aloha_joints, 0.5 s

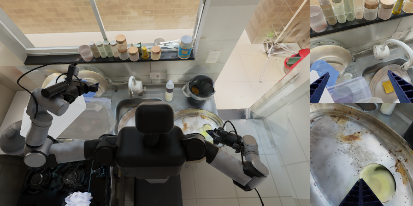R joints 53 -67 -20 -97 30 -60 -42, 178 -393 166, 52 68 -52, 85 -49 21, 2. L joints 42 94 108 -119 112 83 69, 336 327 598, 80 -19 -57, -25 -97 -2, 103. Camera -188 -35 1296, 48 1 -88, -2 -100 -2
[0.731, 1.646, 1.877, -2.073, 1.957, 1.442, 1.204, 1.00, 0.929, -1.166, -0.349, -1.696, 0.527, -1.044, -0.727, 0.02]

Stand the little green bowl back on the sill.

[0.731, 1.646, 1.877, -2.073, 1.957, 1.442, 1.204, 1.00, 1.047, -1.197, -0.491, -1.850, 0.501, -0.970, -0.628, 0.00]
